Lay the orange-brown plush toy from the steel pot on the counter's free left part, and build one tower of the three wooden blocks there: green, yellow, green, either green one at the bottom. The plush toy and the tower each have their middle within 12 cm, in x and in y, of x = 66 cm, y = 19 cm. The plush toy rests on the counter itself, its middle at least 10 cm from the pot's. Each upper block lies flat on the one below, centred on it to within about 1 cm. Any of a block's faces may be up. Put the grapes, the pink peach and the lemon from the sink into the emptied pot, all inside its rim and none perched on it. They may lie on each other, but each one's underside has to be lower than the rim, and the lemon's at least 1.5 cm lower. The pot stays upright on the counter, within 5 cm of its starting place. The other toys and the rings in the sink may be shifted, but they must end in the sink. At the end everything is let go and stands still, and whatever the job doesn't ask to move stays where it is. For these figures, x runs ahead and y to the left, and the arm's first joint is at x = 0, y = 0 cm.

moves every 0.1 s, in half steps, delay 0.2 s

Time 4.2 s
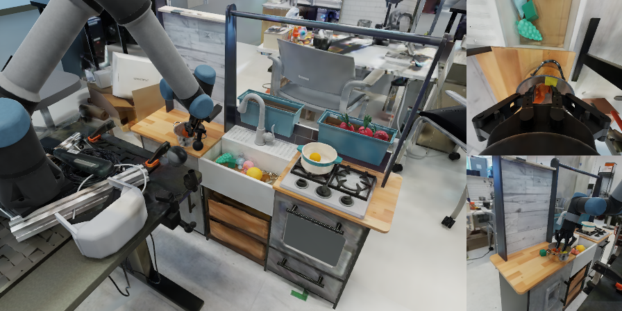C537 R463675519477595518453505412032

R498498501500500500470
R498496501499500498485
R499496503499498498490
R499494498500498500491
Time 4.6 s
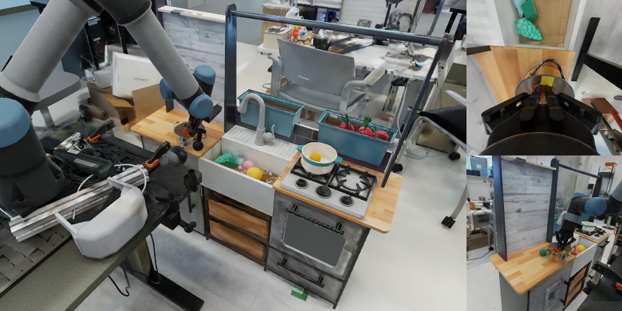C537 R462675519477595518452505412009

R500498500500500500492
R501498502502500499493
hold
hold
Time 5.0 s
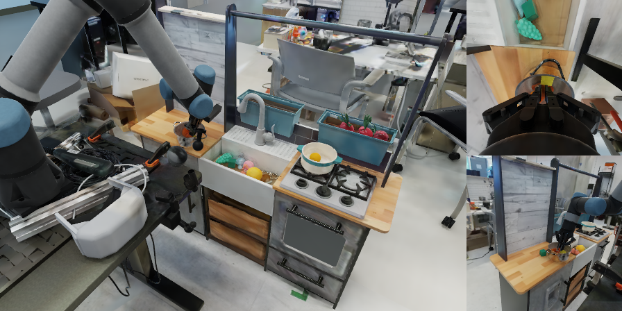C537 R462675519477596518453505412008

hold
hold
R508464493
R516430487
R511392491500516500493
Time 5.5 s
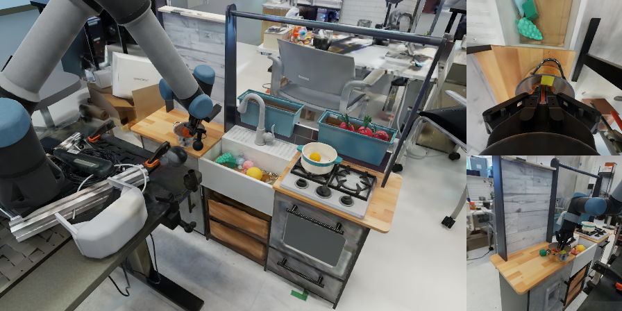C537 R462674519477595518453506412008

R500380500500532500493
R491370506500544500493
R492370507500544500493
R495418504500528500493
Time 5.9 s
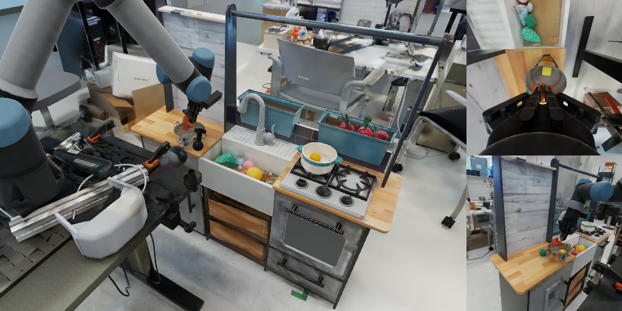C537 R463650518481596522437505423008

R497464503500512500493
hold
hold
hold
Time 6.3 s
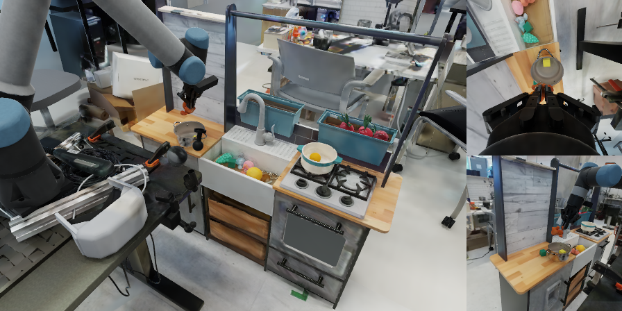C537 R463643518483596524430505428008

hold
R499502503
R491506510498504501493
R482514520497510499493
R471522531495516498493
R461530537495520498493
R449536544493524499493
R440542550495526498493
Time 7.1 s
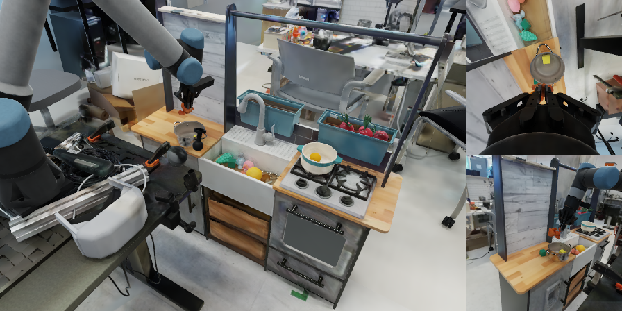C537 R458646523486596523425504434007

R432544556495530498493
R426546556497532497493
R417546555497534499493
R413548552499536498493
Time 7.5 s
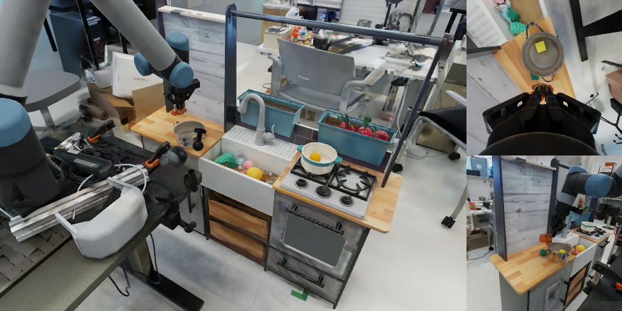C537 R445654534492597522413504451007

R410548549499536498493
R408546546501536497493
R407542542502534499493
R411538536504534500493
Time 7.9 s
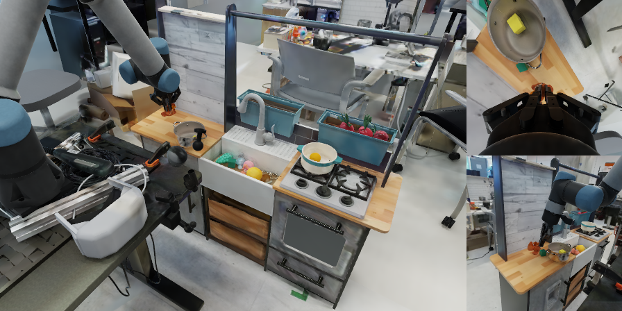C537 R431660543498597523405506469007

R415536530504532500493
R423532523504528500493
R432528519505524502493
R445522514505520502493
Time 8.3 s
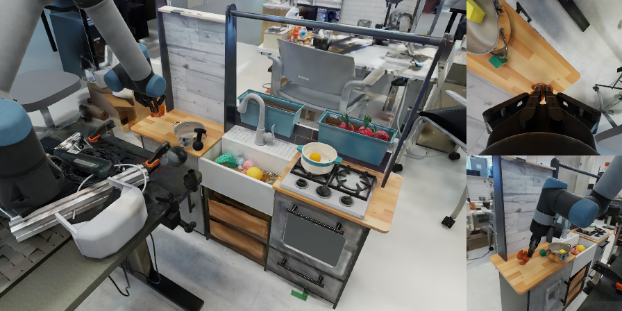C537 R415666549503596526401506490007

R458518508504514500493
R473512502502508499493
R487508499
R495506498
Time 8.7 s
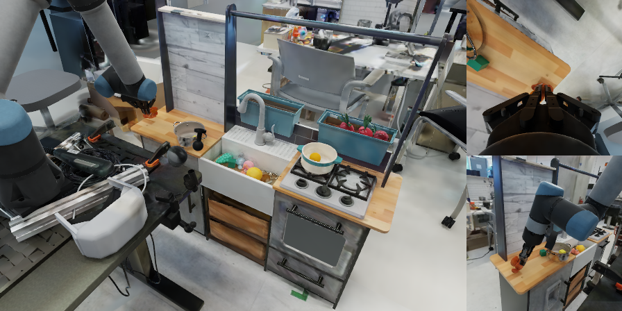C537 R407669551506596529400506499007

R499504498
R499504498
hold
hold
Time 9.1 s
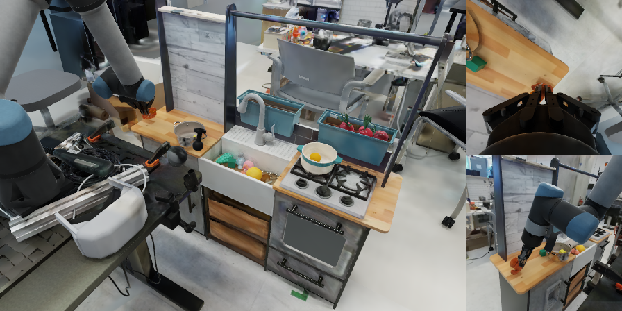C537 R406669551506596529400506500007

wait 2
R500510500
R500520500500502500493
R500524500
R501520502500504500493
R501516502
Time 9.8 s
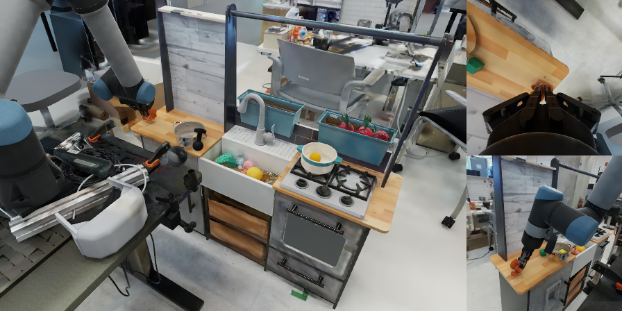C537 R406673551506596528400506501007

R501514504
R501508502500500500519
R500502504500500500519
R500498504500500500519
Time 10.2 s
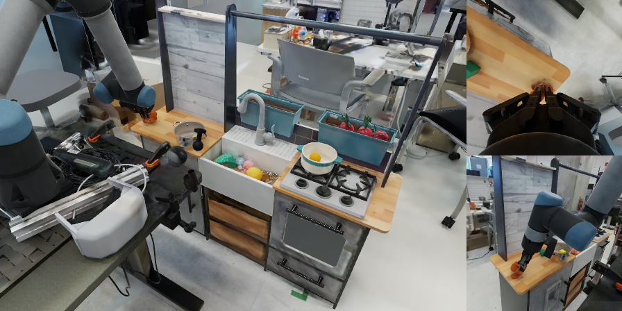C537 R406675551506596528400506502007

R501498504502500499508
hold
hold
hold
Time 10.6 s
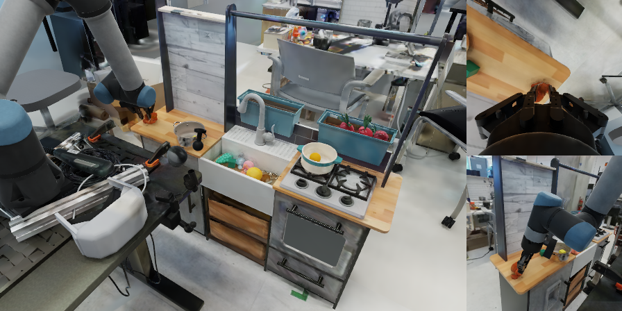C537 R406675551506596529400506502026

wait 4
R500480500
R500460500
R536438483488510507521
R571430467477520513521
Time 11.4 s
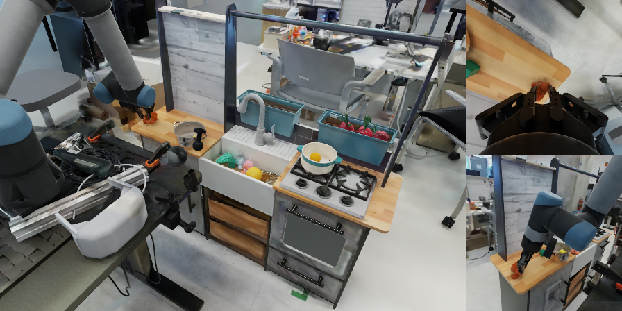C537 R406672551506596529400506502026

R599424456470526516519
R597422457472526516507
R599422456472526516500
R599422456472526516500
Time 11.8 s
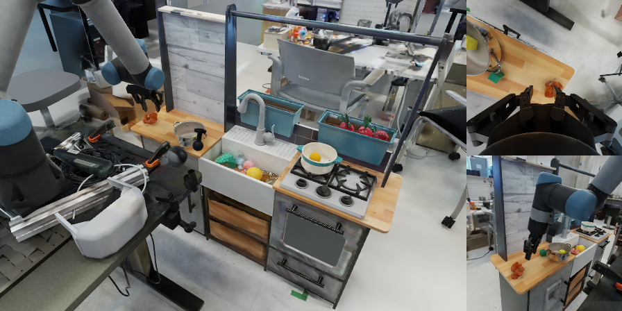C537 R423659543499600510401497517047

R599422458482516509500
R599422458493508503500
R599422458
R599422458
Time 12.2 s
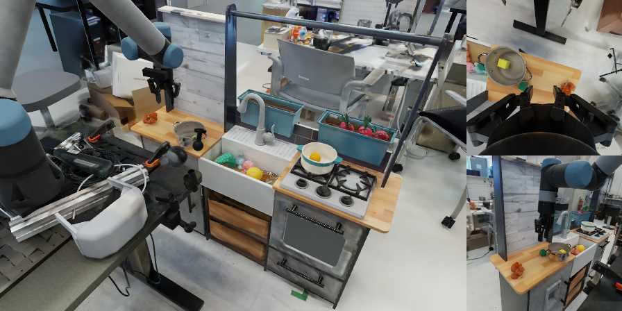C537 R440646535493600500404494527047

R599422458
R599422458
R563448475
R528474489
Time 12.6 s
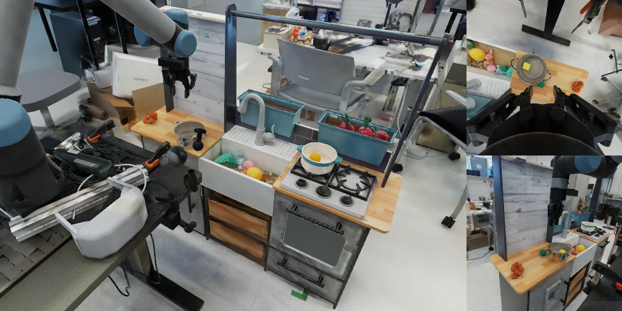C537 R458633528493600500404494527047

R500496500
R500496500
R500496500
R500496500
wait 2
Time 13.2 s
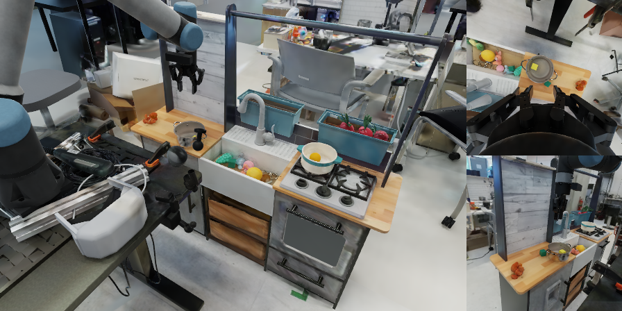C537 R459631527494600500404494527047

hold
R515516500
R557560496
R611622486
R655682468
R670724445
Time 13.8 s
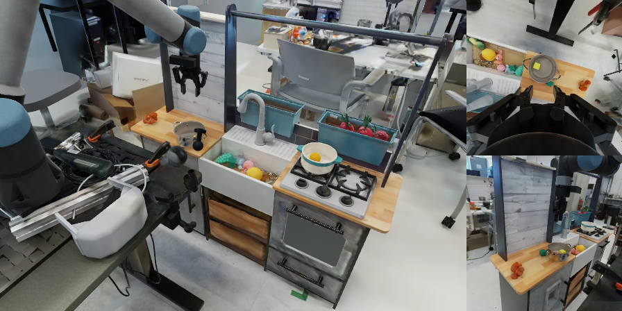C537 R468640526494600500404494527047

R662744426
R635736413
R600700417
R559634437
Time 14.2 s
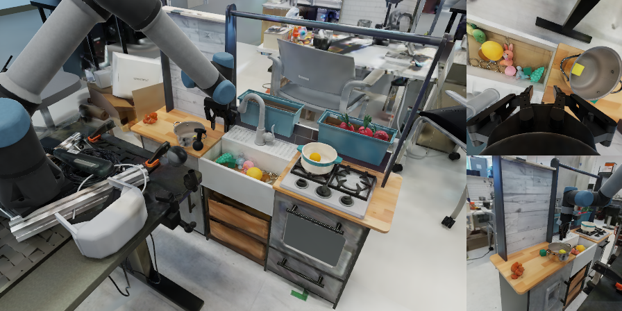C537 R497681515494600500404494527047

R524564469
R505518491
R502504499
R500504500
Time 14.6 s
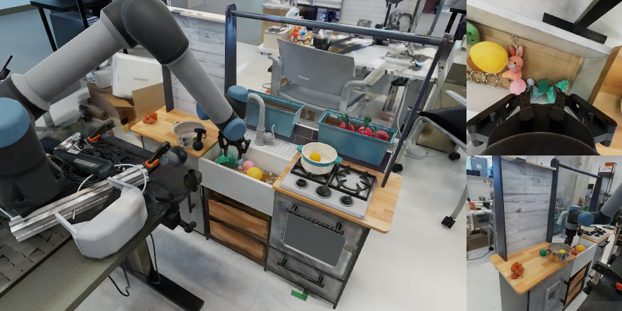C537 R504697507494600500404494527047

R500504500
R499506498
R499504498
hold
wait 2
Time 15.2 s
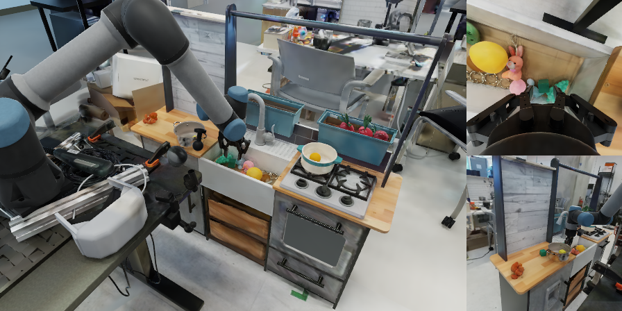C537 R504698507494600500404494527047

R500508500
R497514499
R497518499
R497516499
R498516501
R498514501498500501500
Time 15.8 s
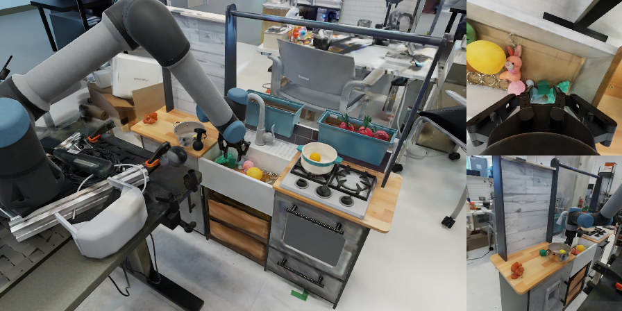C537 R504700507494600500404494527047

R500512500
R498512501
R498512501
R498510501
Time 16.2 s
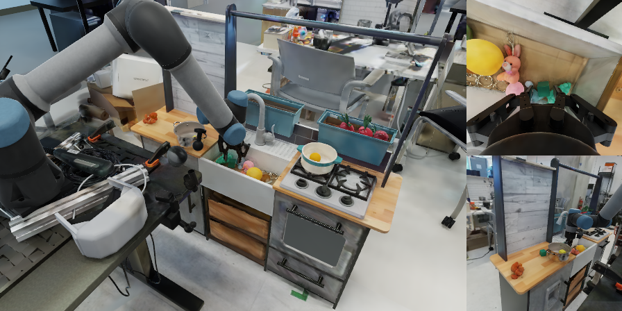C537 R504703507494600499404494527047

R501508502
R501508502
R501506502500500500460
R499504503500500500460
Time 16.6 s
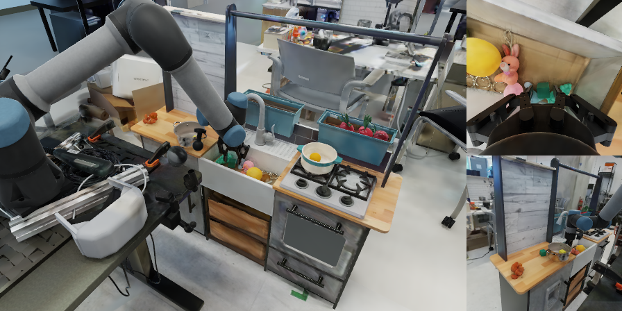C537 R504704507493600499404494527045

R499502503500500500460
R499502503500500500470
R498502501500500500472
R498502501500500500472
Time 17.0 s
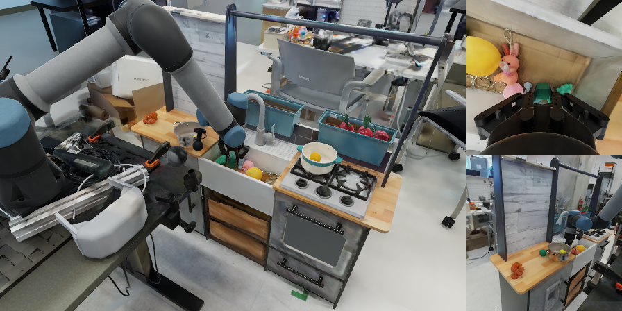C537 R504705507494600499404494527028

R498502501500500500472
R497502499
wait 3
R500456500
R504412499
R480380510504484499490
R456384520508468499490
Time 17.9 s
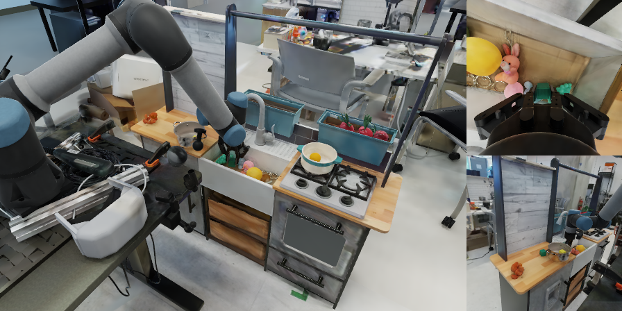C537 R504698507493600499404494527028

R438384527510456498490
R440384527510458498490
R438382527510458498490
R438384529510458498490
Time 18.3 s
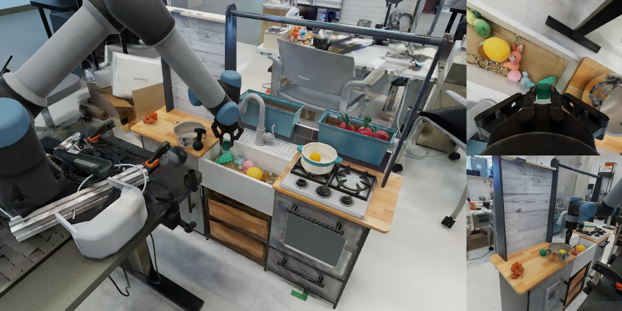C537 R494676511494600503400494502028

R438382529510456498490
R438384527510456498490
R435384526511456500490
R435384526511458500490
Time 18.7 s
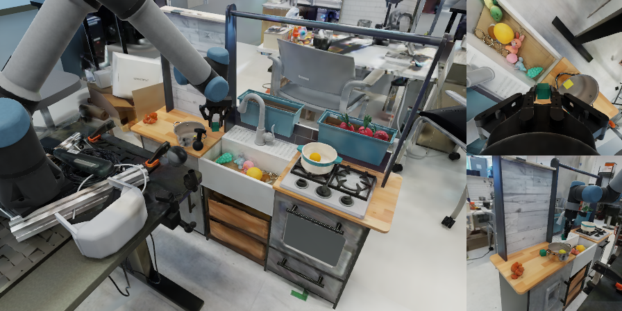C537 R482656516493599508404495474028

R436384528511458500490
R436384528510458498490
R459424516507472497490
R481464506504488499490
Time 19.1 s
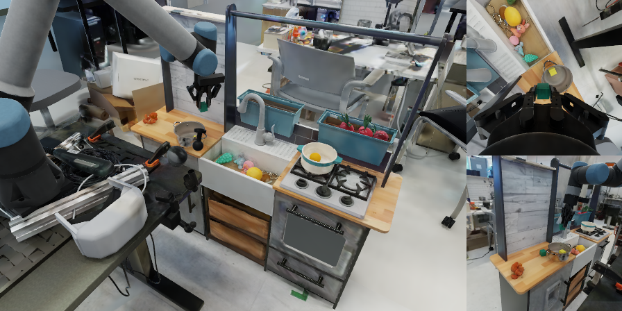C537 R472638521491599511412497452028

R497494499
R498494501
R500494500
R500494500
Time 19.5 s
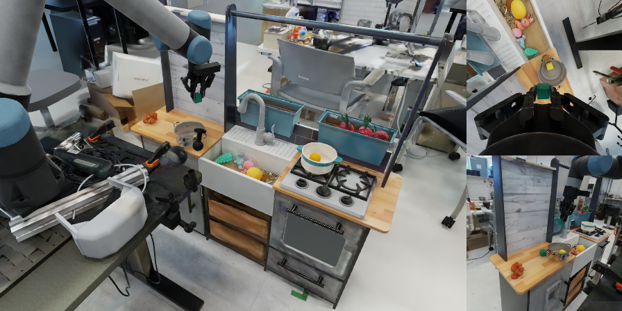C537 R470634522491599512415498448028

hold
hold
hold
hold
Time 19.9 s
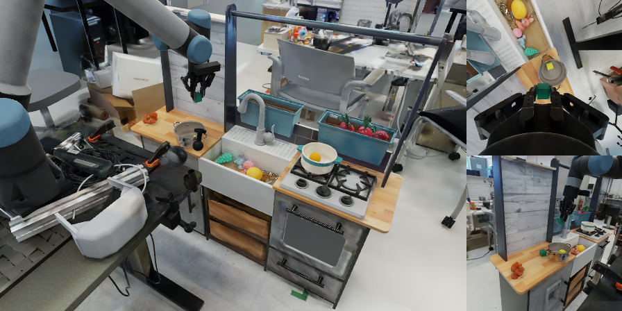C537 R470634522491599513415499448028

R484520513
R440568544500496500490
R380630576502492499490
R325674590502490499490
R300682576503490501490
R310660553501492502490
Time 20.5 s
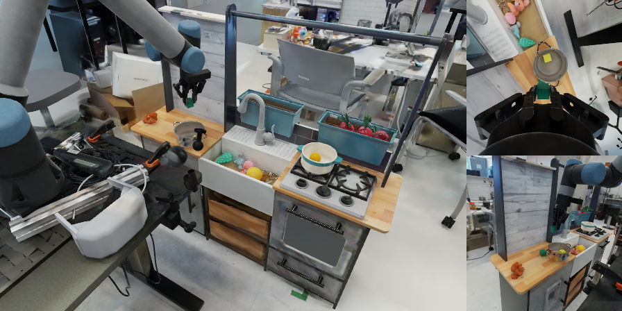C537 R452652533491599513417500444028

R365608524501494502490
R435554509
R482516499
R497506499
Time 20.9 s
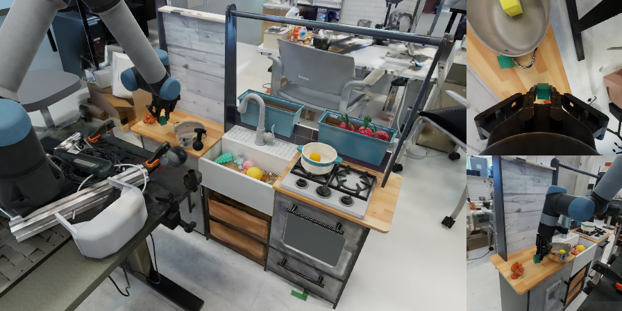C537 R426673540490599514419500441028

R497506499
R500504500
hold
hold
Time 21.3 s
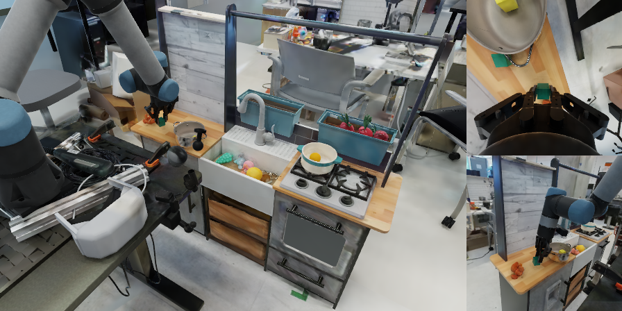C537 R426674540490599514419500441028

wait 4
R501508497
R503518497
R503522497
R501522497
R499516498
R502514499
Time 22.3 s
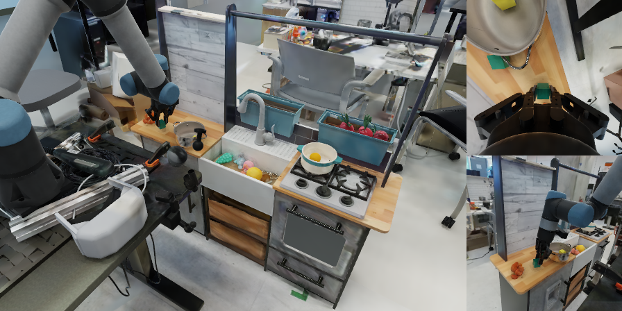C537 R426678539490599514419500441028

R502508499
R502508499
R500504500500500500516
R500504500500500500516
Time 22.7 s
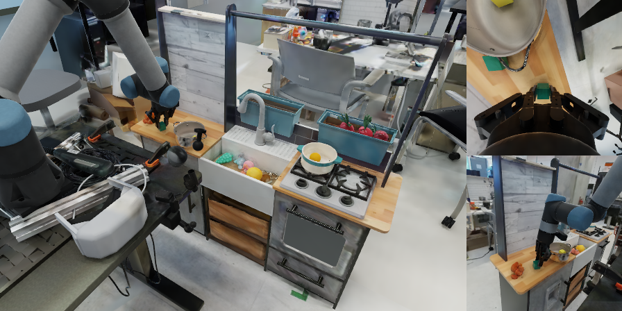C537 R426679539490599514419500441028

R500500500500500500516
R500500500500500500509
hold
hold
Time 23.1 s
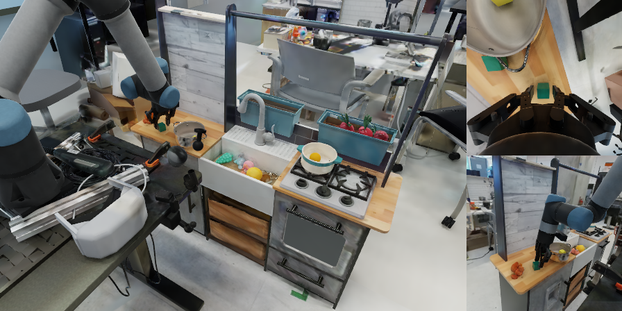C537 R426679539490599514419500441044

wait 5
R500480500
R500460500
R535438479487500490500
R570430459475500480500
R596424444465500473500
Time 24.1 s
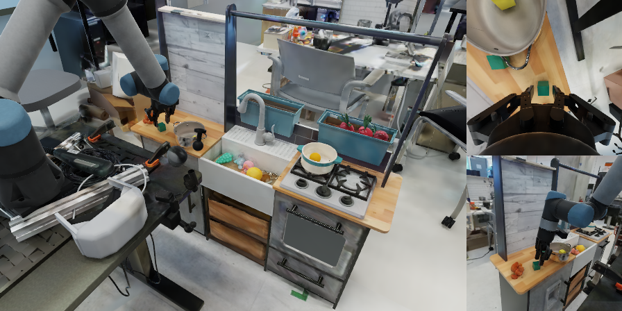C537 R427674539491599512419499441044

R599424445465500473500
R564450466478500483500
R529476486491500493500
R501496502
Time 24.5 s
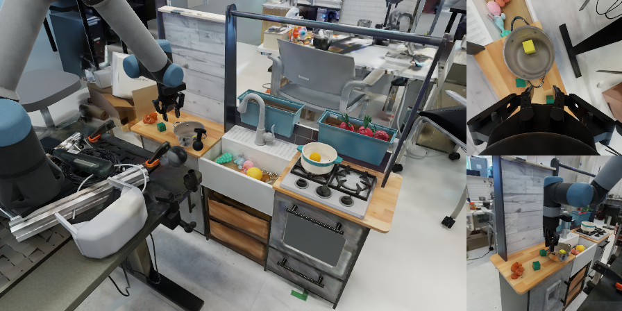C537 R443662529506599491419500441044

hold
R503496501
hold
hold
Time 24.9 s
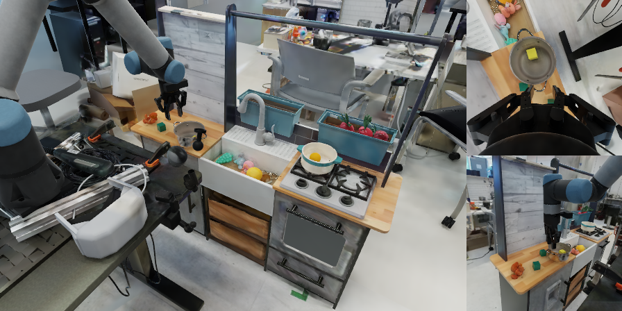C537 R443661529506599491419500441044

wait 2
R510504494497496497500
R533516480488484486500
R560528463477472475500
R577532451468466470500
R574526453467468472500
R552518468475476480500
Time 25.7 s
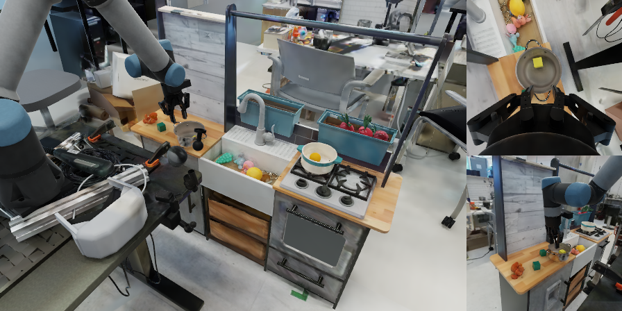C537 R454665522523595479430501429044

R522510485487488490500
R503506497
R497506499
R497506499
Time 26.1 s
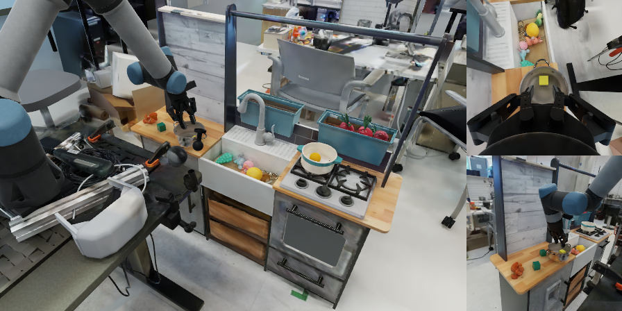C537 R459666520531591474436500423044

R497506499
R497504499
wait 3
R503512497
R508522493
R511530489
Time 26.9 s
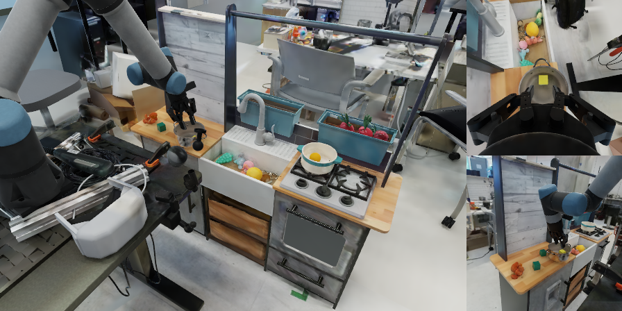C537 R459668519531591474436500423044

R509526490
R510526492500498500500
R510526492
R511526491
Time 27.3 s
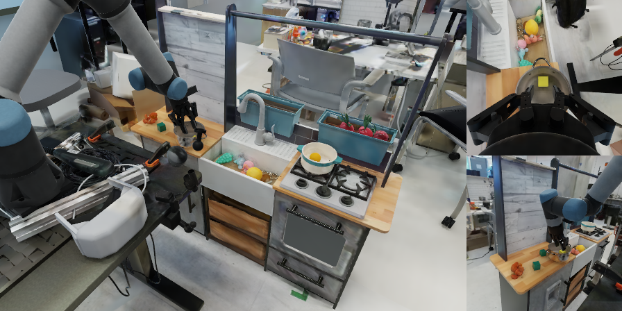C537 R461673518531591474436500423044

R509524490500498500500
R508520493
R508518493
R509516494
